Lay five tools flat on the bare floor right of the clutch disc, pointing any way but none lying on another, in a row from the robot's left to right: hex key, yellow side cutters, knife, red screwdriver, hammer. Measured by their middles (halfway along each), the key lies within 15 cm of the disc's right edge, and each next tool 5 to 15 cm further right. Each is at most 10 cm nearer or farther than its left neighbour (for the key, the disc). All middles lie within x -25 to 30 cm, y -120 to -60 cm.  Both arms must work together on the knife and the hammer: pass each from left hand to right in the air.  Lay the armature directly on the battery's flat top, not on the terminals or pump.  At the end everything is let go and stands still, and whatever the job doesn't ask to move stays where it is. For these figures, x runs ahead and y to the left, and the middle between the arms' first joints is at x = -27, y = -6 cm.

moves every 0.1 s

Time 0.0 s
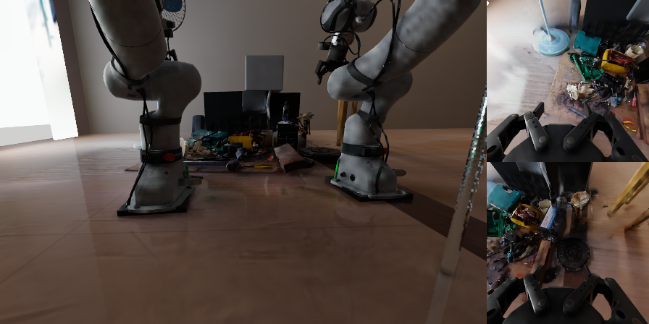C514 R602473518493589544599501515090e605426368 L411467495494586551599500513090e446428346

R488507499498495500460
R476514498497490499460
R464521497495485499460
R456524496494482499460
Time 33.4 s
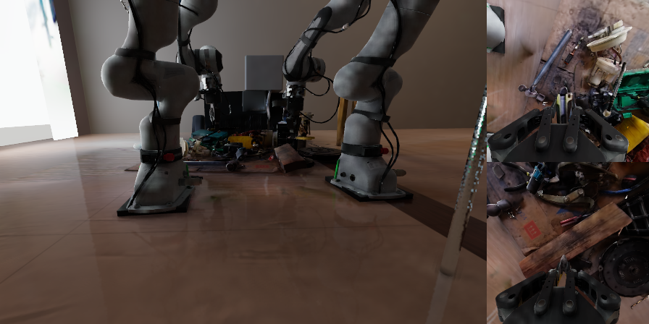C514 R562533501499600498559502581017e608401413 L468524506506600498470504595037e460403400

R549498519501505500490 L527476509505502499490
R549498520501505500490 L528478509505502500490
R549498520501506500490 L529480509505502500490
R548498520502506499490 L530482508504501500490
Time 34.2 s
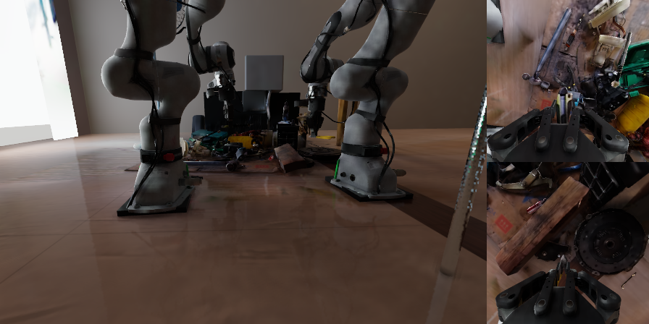C514 R589532509498600498573503569017e608401411 L485520506508600499478503598037e461403398

R550498526501506499490 L536489511504500498490
R550500527501506499490 L536489513503500497490
R551502528500506498490 L537490514503500496490
R552504529499506498490 L538491515503499496490
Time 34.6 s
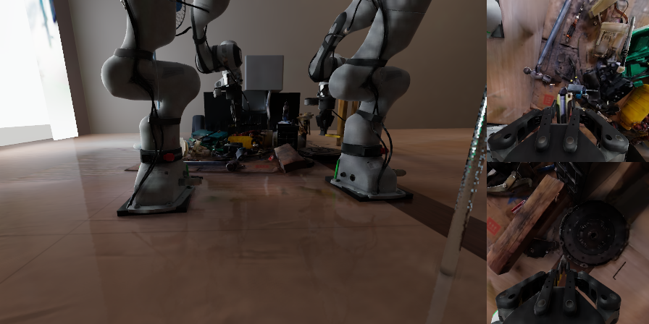C514 R601531513497600500578502562017e608401411 L493520505509600499481502598037e462403398

R553506529499506498490 L539492516503499496490
R554507530499505497490 L540492516503500496490
R556508530499505497490 L540491516503500496490
R556508530499506497490 L539491516503500496490
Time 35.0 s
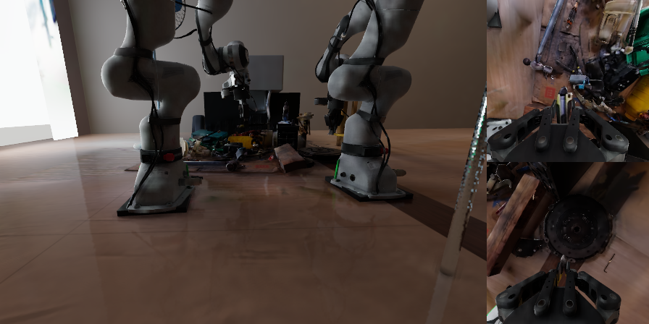C514 R615530519496600500584503554017e608400418 L504520505512599499485503599037e460403402

R557508531499506497490 L537491517504500497490
R558508531499506497490 L536491517504501497490
R557508531499506497490 L536491518504501497490
R557509530499506497490 L536491518503501497490
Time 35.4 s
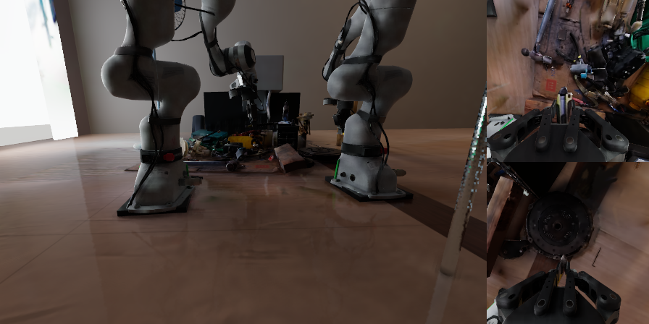C514 R630530524497600500589503546017e608400426 L514520504514599499488502599037e459402406

R557509530499506497490 L536491519503500497490
R556509530499506498490 L536491519503500497490
R556509530499507498490 L537491519503500497490
R556510530499507499490 L538491519503501496490
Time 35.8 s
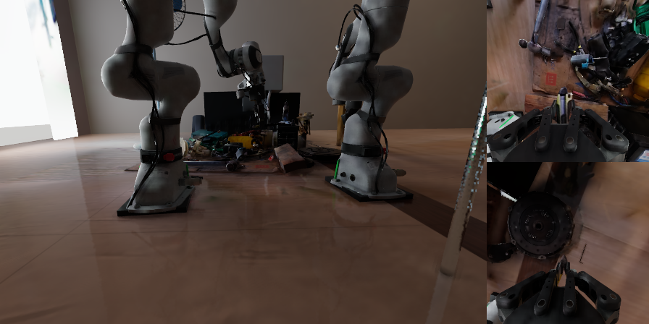C514 R644530529498600500592502539017e609400434 L523520504514599499491502600037e457402412

R555510529499507499490 L539490519503501496490
R556513529499507499490 L540490519502500495490
R556515528498507499490 L541489518502500494490
R556517527498507498490 L542490518501500493490
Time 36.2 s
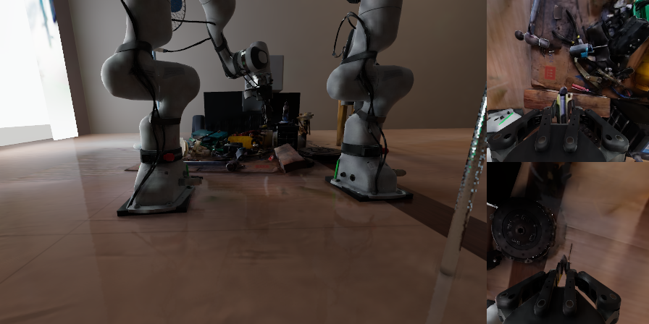C514 R657531535497600501595502530017e611401444 L531520505514599500495501600037e451402423

R554524526498507498490 L543490517501500493490
R552531525498507498490 L544492515501501493490
R550536524498507498490 L544493514502501493490
R545544521498506498490 L544493514502500494490
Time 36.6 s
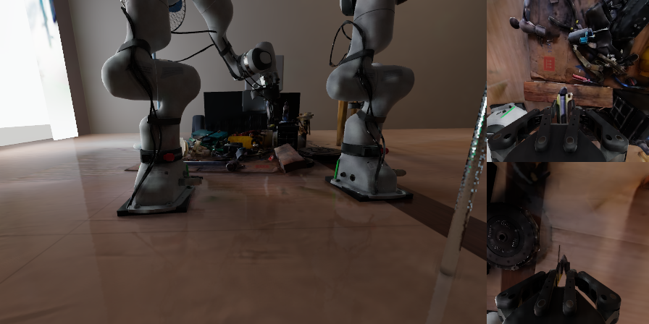C514 R668536539496600501598503521017e613405456 L541519505518598498499502600037e447404434

R540550520498506497490 L543494515502500495490
R535555518499506497490 L542493516502500495490
R528558516499505497490 L545494516502500495490
R522560514500503497490 L548495516502501495490
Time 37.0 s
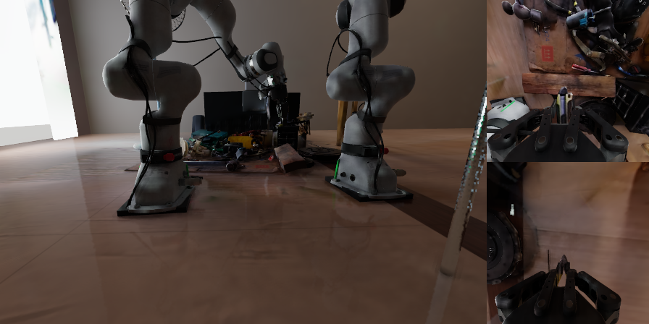C514 R674547541496600500599504513017e615410467 L550518505520598498502502600037e447407441

R518549511 L540496516502500496490
R516541510 L544497515501500496490
R515532509 L544497515501500497490
R514523509501498498490 L537497515501499497490
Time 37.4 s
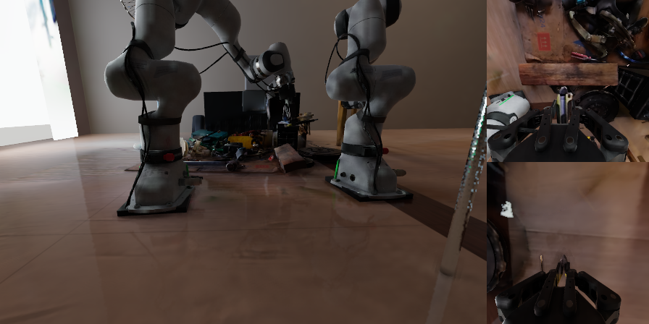C514 R675559542497600499599503511017e617416475 L561518505523597497506502600037e450411448

R514518508501498498490 L536498515501499497490
R514516507501498498490 L533499515502499498490
R514515507501498497490 L530499516502499498490e517515516
R513516506500498497490 L528498515
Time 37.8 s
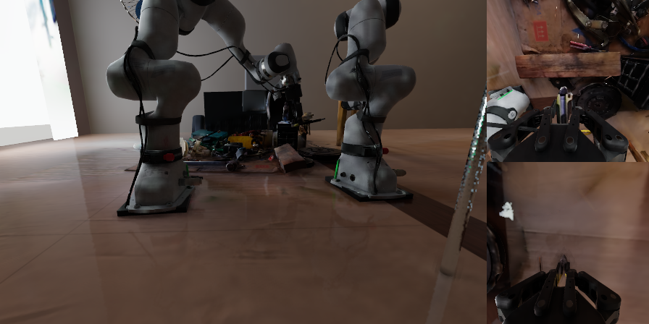C514 R675560543496600499599504511017e618417476 L569518506525597496509502600037e453414452

R513515506500498497490 L522498514
R513515506500498497490 L519498514502498499490
R513514507501498497490 L517498514
R513514507501498497490 L517499514502498499490
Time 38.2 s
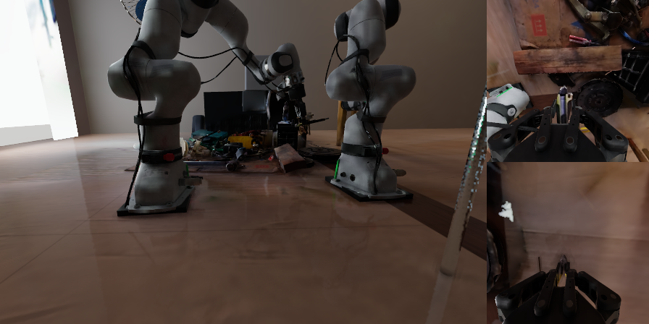C514 R676561543497600499599504511017e618417477 L574518506526596495510502599037e456416454

R513514506501498497490 L517499514
R512514506500498498490 L518500514
R513514505500498498490 L518500514502498499490e514509507
R513514505500498498490 L515500514502498499490e513508505
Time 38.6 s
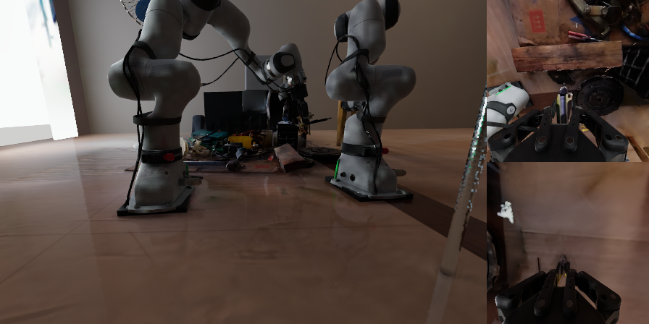C514 R676562543497600499599503511017e618418477 L576517506526596495511502599037e457417455

R512513505 L512500514502498499490
R508510504 L510499512502498499490
R504505503 L509498511502498499490
L508498511501498499490
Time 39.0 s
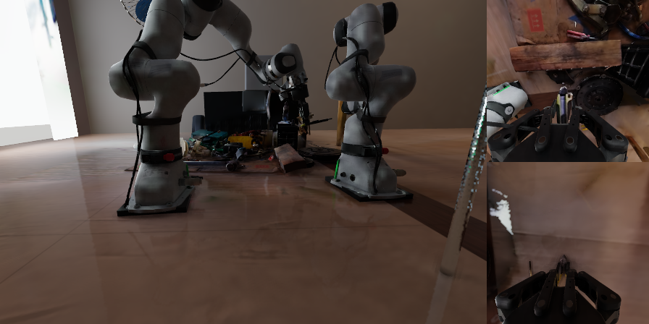C514 R679565545499600499599501513017e619421481 L577518507526596496511501599037e459417455

R499498500 L508498511501498499490
R498498498 L507499509
R498498498 L506500506
R498498498 L503501503
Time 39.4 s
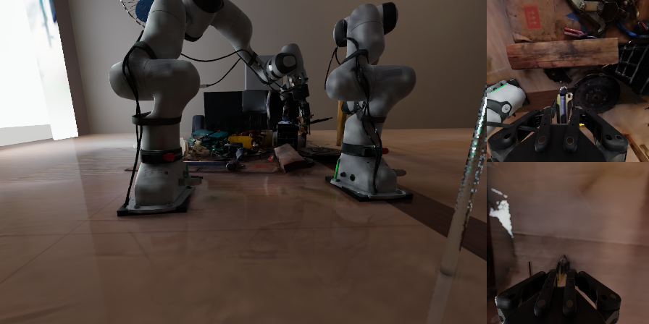C514 R679565545499600499599501513017e619421481 L579517509527596496510501599037e460418456

R498498498 L501501502
R498498498
R498498498
R498498498
